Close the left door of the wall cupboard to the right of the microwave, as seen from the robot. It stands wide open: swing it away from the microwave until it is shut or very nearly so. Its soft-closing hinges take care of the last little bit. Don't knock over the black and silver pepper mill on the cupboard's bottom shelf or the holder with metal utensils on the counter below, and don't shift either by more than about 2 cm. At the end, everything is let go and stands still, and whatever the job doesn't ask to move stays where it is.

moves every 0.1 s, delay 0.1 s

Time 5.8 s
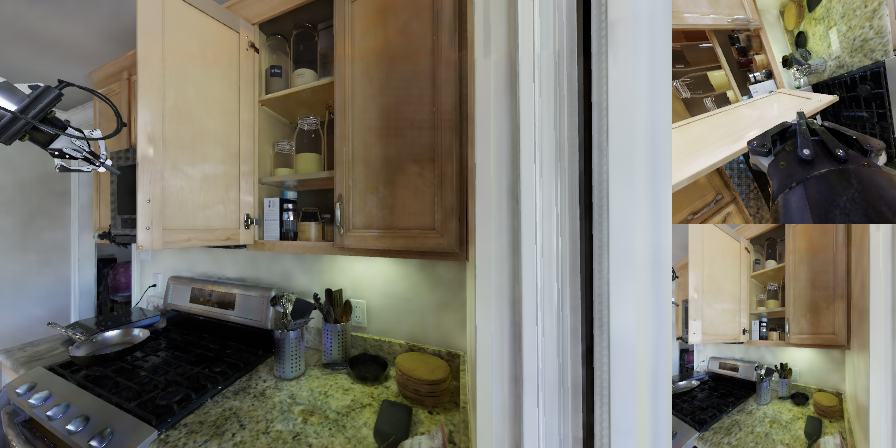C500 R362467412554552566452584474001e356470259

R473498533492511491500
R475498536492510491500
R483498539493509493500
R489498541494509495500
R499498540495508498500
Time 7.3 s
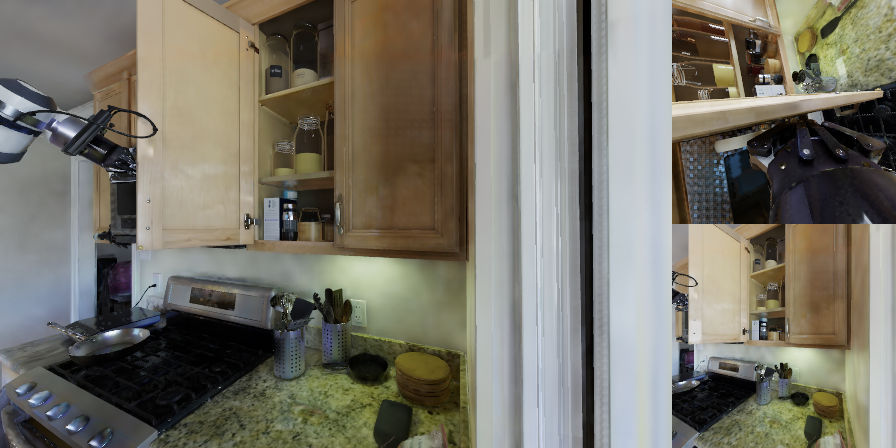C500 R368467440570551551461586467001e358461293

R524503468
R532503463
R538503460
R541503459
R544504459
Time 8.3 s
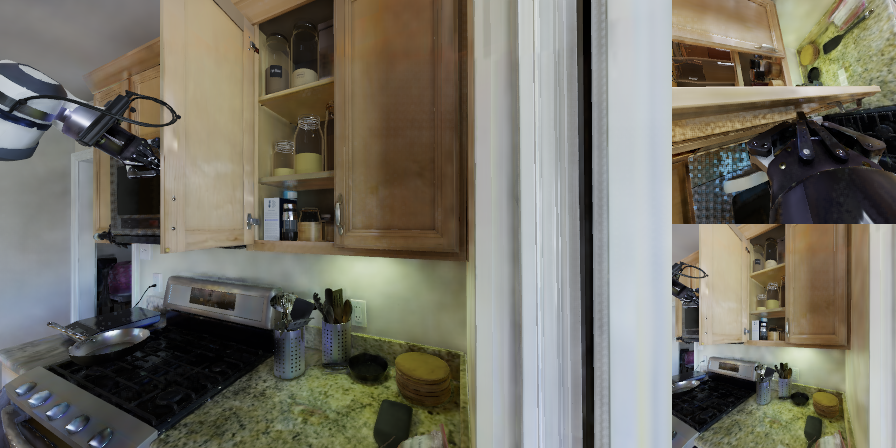C500 R394466423571549550462587467001e357463274

R541506474
R534506477
R536506479
R537506481
R541505483
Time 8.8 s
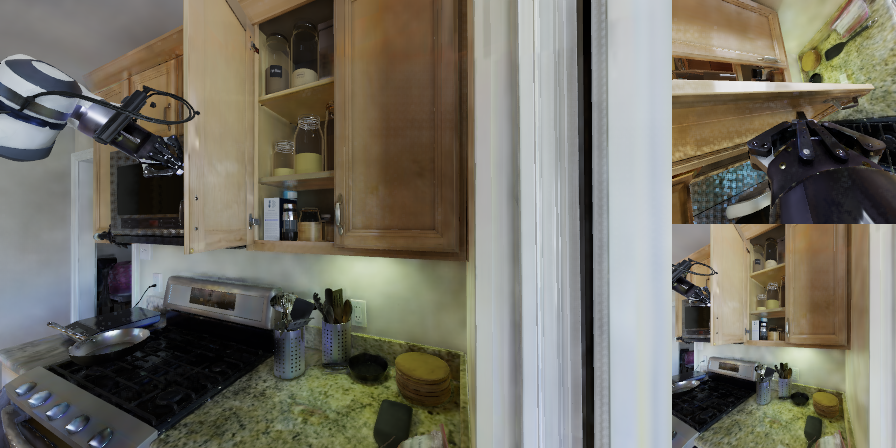C500 R408467418571549550462587467001e358464270

R533505484
R536504487
R538503489
R543502491
R535502492
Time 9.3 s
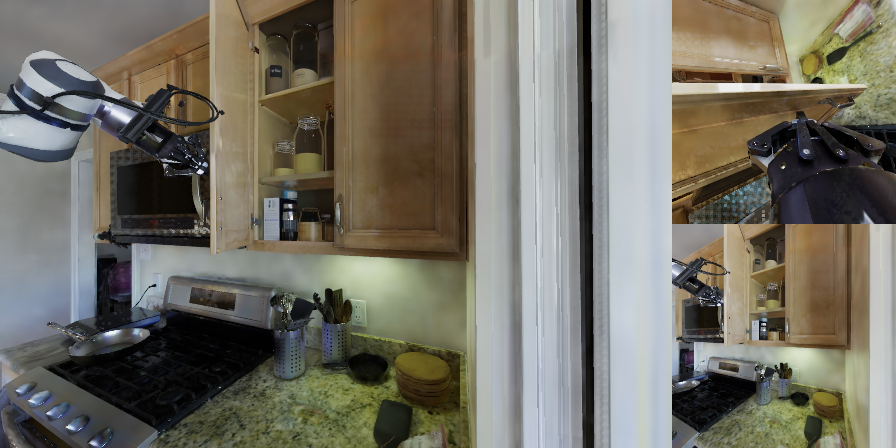C500 R423467416570550550461586467001e360464269

R538502496
R541501500
R547501503
R539500503
R541500506
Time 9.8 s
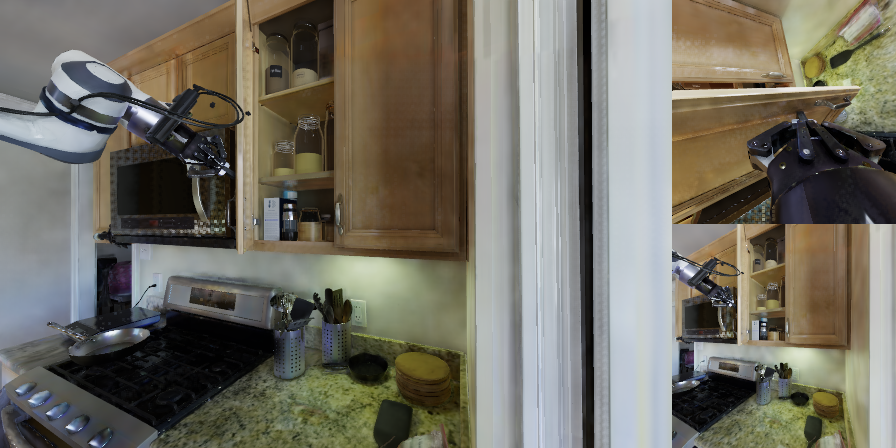C500 R437468416570551551461586467001e363462271

R542498509
R546495512
R538493511
R540493515
R541492518
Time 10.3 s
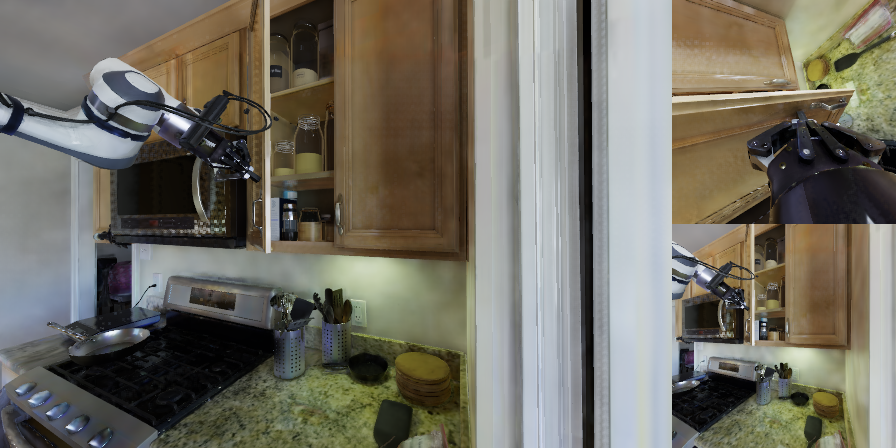C500 R451470420570551551461586467001e368460277

R545492521
R538492518
R539492521
R539492525
R542491528
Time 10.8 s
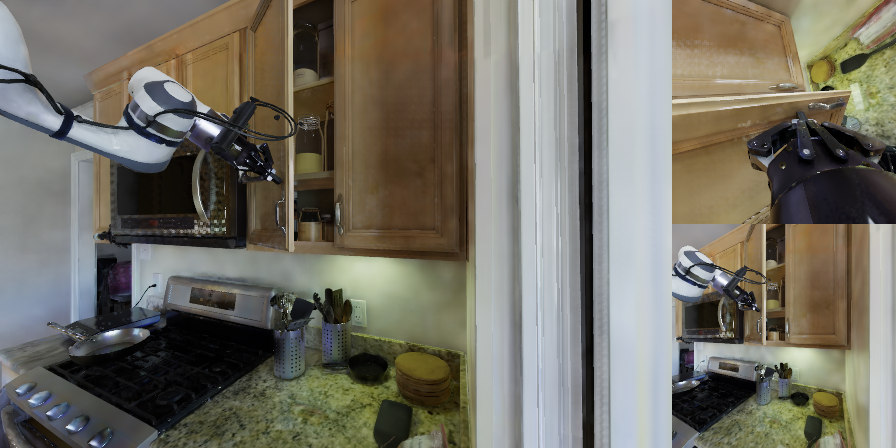C500 R463470426570551550461586467001e374458287

R536491523
R536491527
R536491529
R535490530
R533490528
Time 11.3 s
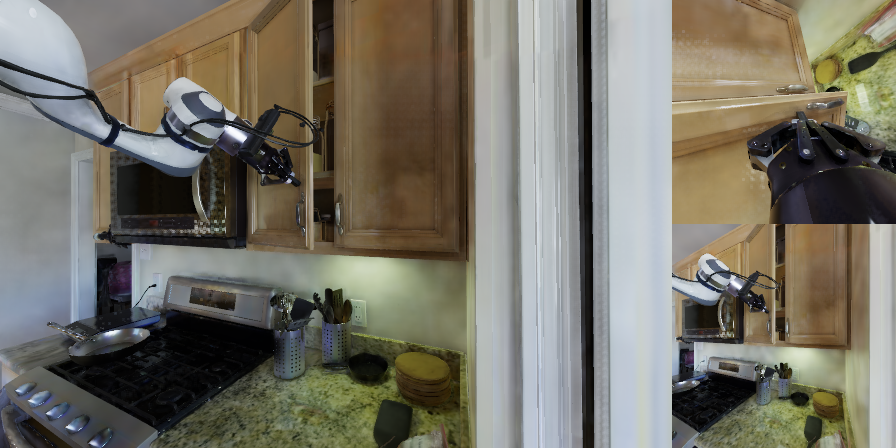C500 R475470436570551550461586467001e382457297

R529490525
R525490522
R520489518
R517489514
R515489510
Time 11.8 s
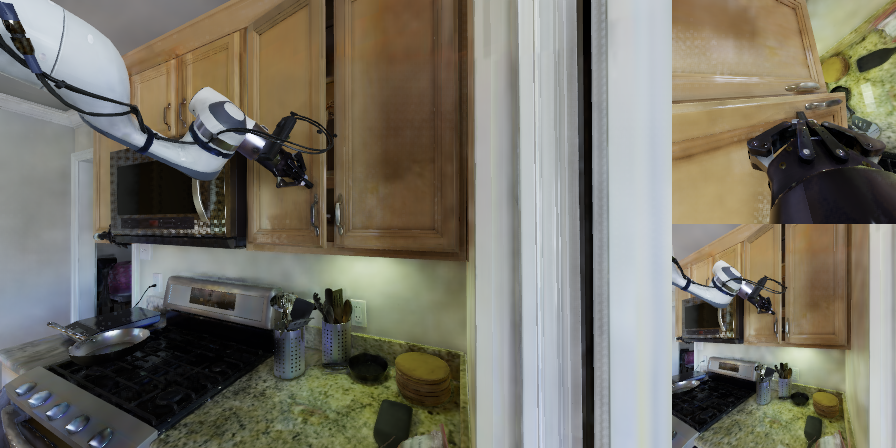C500 R482470444570551551461586467001e389458306

R513490507
R512491506
R512491505
R512492505
R510492502
